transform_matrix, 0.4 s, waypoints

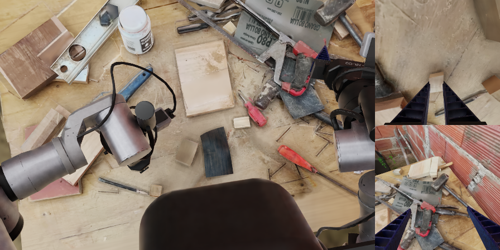R 394 -368 247, 78 -25 -57, -31 -95 -1, 103. L 301 109 16, 0 0 -100, -87 -49 0, 24. Camera 118 5 1117, 21 -3 -98, -16 -99 0
right matrix: 0.542 -0.309 0.781 0.394 -0.182 -0.951 -0.250 -0.368 0.820 -0.006 -0.572 0.247; gripper: 0.103
left matrix: 0.488 -0.873 0.002 0.301 -0.873 -0.488 -0.002 0.109 0.002 0.000 -1.000 0.016; gripper: 0.024

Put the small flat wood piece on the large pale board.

right matrix: 0.542 -0.307 0.782 0.394 -0.181 -0.952 -0.248 -0.368 0.821 -0.007 -0.571 0.247
left matrix: 0.524 -0.851 -0.001 0.298 -0.851 -0.524 -0.008 0.128 0.006 0.005 -1.000 0.080; gripper: 0.000
